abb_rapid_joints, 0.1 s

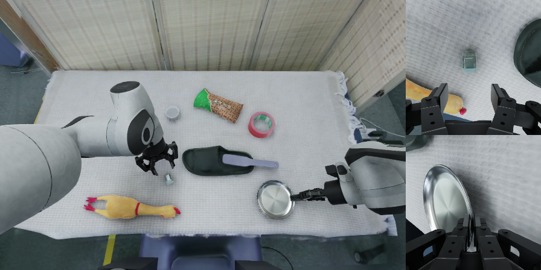R joints -29 16 -7 -145 40 121 -120, 309 -350 38, -6 70 -72, 6 -71 -70, 4. L joints 13 6 -25 -140 -14 127 -74, 384 120 108, -34 -17 -93, 45 -89 0, 50. Camera 194 -10 832, 40 0 -92, 3 -100 1
T_ROB_R: MoveAbsJ [-28.9,15.8,-7.4,-145.2,40.0,120.7,-119.7], vmax, fine, tool0;
T_ROB_R: g_MoveTo 4.3;
T_ROB_L: MoveAbsJ [12.8,5.5,-24.9,-140.4,-14.2,127.1,-74.1], vmax, fine, tool0;
T_ROB_L: g_MoveTo 49.6;

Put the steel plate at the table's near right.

T_ROB_R: MoveAbsJ [-28.9,17.9,-7.3,-143.3,40.1,120.8,-119.8], vmax, fine, tool0;
T_ROB_R: g_MoveTo 0.0;
T_ROB_L: g_MoveTo 49.8;
